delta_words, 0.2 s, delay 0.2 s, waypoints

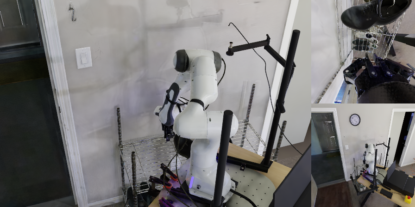R 65 1544 1673, -8 100 1, 41 5 -91, 24. Camera 1397, 0 61 79, 100 0 0

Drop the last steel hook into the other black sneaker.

R left 80 down 10 tipaway 4 cw 5 tipleft 3 open 1
